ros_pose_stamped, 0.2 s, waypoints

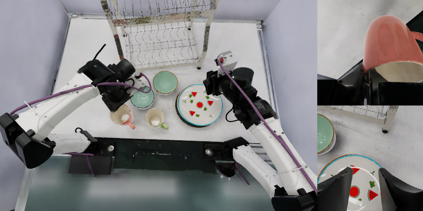R 277 -199 191, 79 33 -52, 38 -92 0, 42. L 152 184 159, -1 -5 -100, -76 -65 4, 7. Camera -38 -2 827, 30 1 -95, 4 -100 0
right_pose: {position: {x: 0.2770, y: -0.1988, z: 0.1909}, orientation: {x: -0.856, y: -0.170, z: -0.479, w: 0.097}}
right_gripper: {position: 0.0424}
left_pose: {position: {x: 0.1524, y: 0.1836, z: 0.1587}, orientation: {x: 0.907, y: -0.419, z: 0.004, w: 0.025}}
left_gripper: {position: 0.0074}

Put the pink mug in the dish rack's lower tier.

right_pose: {position: {x: 0.2630, y: -0.1783, z: 0.1883}, orientation: {x: -0.881, y: -0.175, z: -0.430, w: 0.094}}
right_gripper: {position: 0.0416}
left_pose: {position: {x: 0.1707, y: 0.1729, z: 0.1771}, orientation: {x: 0.911, y: -0.408, z: 0.060, w: 0.007}}
left_gripper: {position: 0.0000}
